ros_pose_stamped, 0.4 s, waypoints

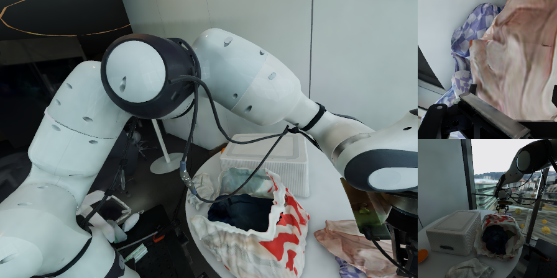R 623 -322 74, 0 0 -100, 78 62 0, 88. Camera 205 -387 557, 36 84 -40, 86 -46 -20
pose: {position: {x: 0.6234, y: -0.3221, z: 0.0740}, orientation: {x: 0.436, y: 0.900, z: 0.000, w: 0.001}}
gripper: {position: 0.0880}

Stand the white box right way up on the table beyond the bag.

pose: {position: {x: 0.6213, y: -0.3157, z: 0.2278}, orientation: {x: 0.397, y: 0.917, z: -0.003, w: 0.044}}
